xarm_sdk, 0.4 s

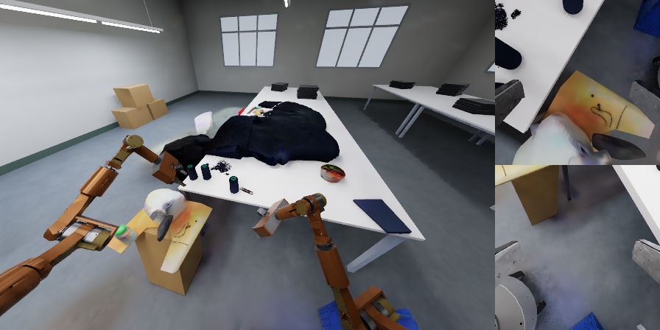R 669 -55 118, 32 38 -87, 77 -64 1, 84. L 871 351 201, 14 -49 -86, -97 -26 0, 84. Base. Head 0 39. Camera 329 2 726, 78 0 -62, 0 -100 -1
right.set_servo_cartesian([668.7, -55.3, 118.2, 179.7, -30.0, 50.7])
right.set_gripper_position(848)
left.set_servo_cartesian([870.7, 351.0, 200.6, -179.7, -30.6, -75.0])
left.set_gripper_position(850)
base.move(0.0, 0.0, 0.0)
head.move(0.0, 38.6)

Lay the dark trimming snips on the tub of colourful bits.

right.set_servo_cartesian([668.8, -55.4, 118.3, 179.6, -30.2, 50.8])
left.set_servo_cartesian([870.7, 351.0, 200.7, -179.7, -30.6, -75.0])
base.move(19.4, -7.5, 0.8)
